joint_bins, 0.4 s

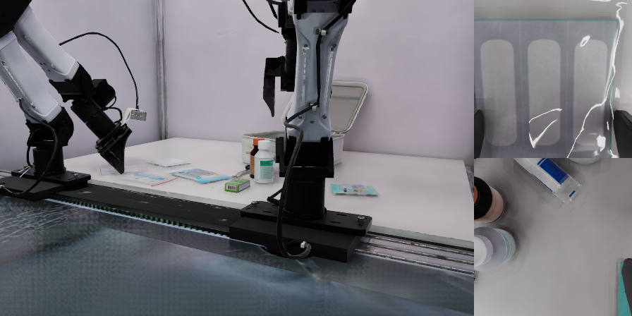R joints 23 58 45 -27 0 0, 275 -190 181, 71 31 -64, 40 -92 0, 86. L joints 8 56 15 -21 28 42, 190 272 18, 47 -42 -78, -66 -75 1, 74. Camera -570 -490 237, 87 46 -19, 47 -88 0

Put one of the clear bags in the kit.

128 128 128 128 128 128 255 128 125 133 119 126 128 101
